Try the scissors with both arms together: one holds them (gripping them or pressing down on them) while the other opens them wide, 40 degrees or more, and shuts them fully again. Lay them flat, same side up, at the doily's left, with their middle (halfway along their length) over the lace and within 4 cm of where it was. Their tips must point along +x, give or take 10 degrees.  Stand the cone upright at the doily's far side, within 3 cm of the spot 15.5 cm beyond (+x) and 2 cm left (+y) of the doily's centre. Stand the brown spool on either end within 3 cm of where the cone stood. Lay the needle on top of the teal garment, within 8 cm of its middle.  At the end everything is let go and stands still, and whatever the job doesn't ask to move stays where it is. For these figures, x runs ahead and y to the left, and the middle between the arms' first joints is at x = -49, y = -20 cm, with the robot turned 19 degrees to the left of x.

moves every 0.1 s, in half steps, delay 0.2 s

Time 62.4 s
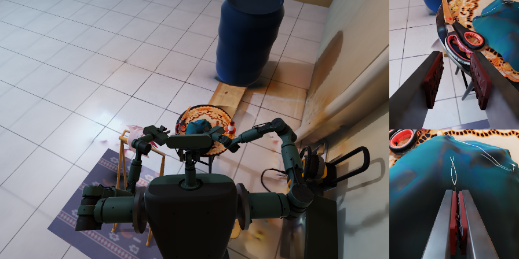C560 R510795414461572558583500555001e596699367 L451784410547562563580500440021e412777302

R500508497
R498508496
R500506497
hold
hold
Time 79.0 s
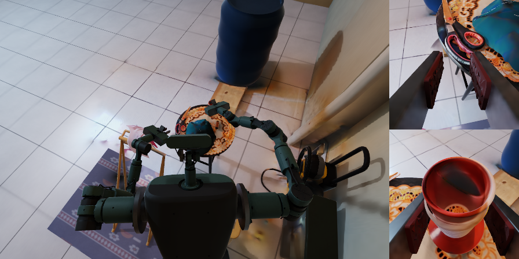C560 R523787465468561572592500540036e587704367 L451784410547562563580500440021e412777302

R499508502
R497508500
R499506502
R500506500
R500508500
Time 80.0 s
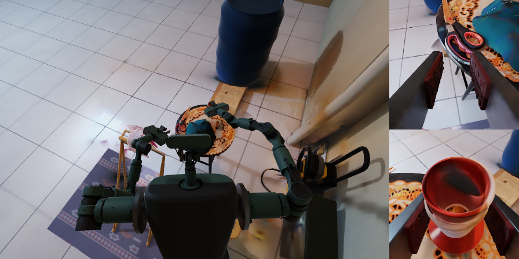C560 R523791465468561572592500540036e586708367 L451784410547562563580500440021e412777302

hold
hold
hold
R500500500500500500526
R500500500500500500526
R500500500500500500516
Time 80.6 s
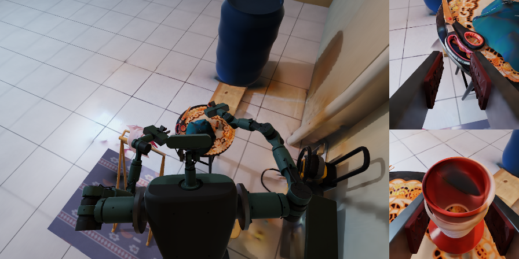C560 R523792465468561572592500540041e586709367 L451784410547562563580500440021e412777302

hold
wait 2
R504492491
R507484483
R508482481
R511482481
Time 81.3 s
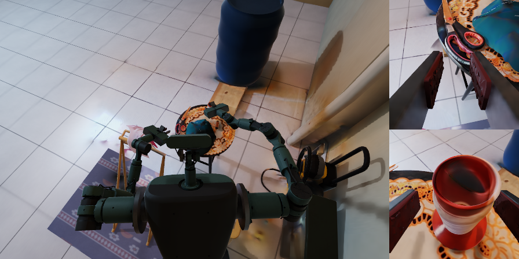C560 R523791464468561572591500541061e587708367 L451784410547562563580500440021e412777302

R511482481
R511484481500502500491
R511486478499504502491
R509486477497504500485
R512486477498506499488
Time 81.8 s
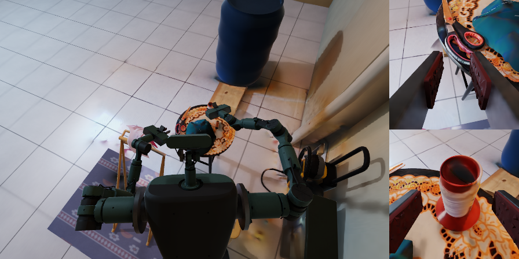C560 R525787458468561572592500540055e593701367 L451784410547562563580500440021e412777302

R511486478500506500495
R508492486
R508500486498510499500
R509504477496518499500
R508504471496518499500
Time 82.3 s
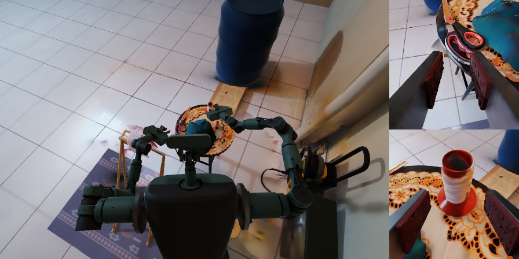C560 R528784453473562573594500535043e595696367 L451784410547562563580500440021e412777302

R507504476497516500500
R506504477497518500500
R509506474496518499500
R507506473496518499500
R508504479498516499500
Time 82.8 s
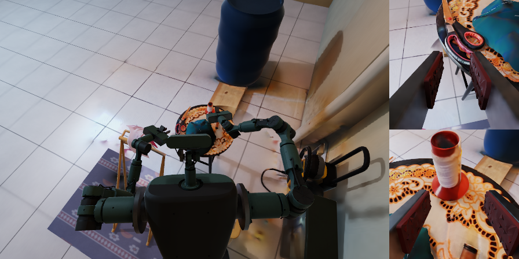C560 R530786447485565575598501519043e591693367 L451784410547562563580500440021e412777302

R506504477497516500500
R509506474496520499500
R507506473496520499500
R506504477497516500500
R507504480497514500500
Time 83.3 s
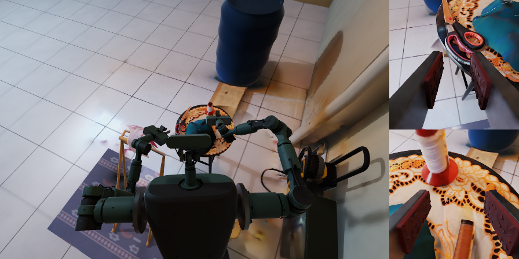C560 R533787440498567574600501502043e586692367 L451784410547562563580500440021e412777302

R507506480497514500500
R504506481498514499500
R504506483498512499500e480496498
R503504485497510500500
R504502488497508500500
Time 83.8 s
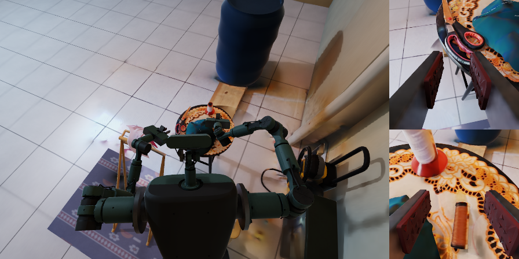C560 R534788435508569572599501489043e582693367 L451784410547562563580500440021e412777302

R503506492498506499500
R502510494
R501512496500502500500
R501510498
R501508498500502500500
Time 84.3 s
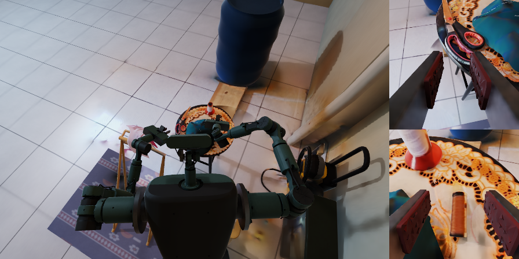C560 R535790433512570570599500483043e580693366 L451784410547562563580500440021e412777302

R501508498
R500510497500502500500
R501510496
R501508496499502502500
R501508498
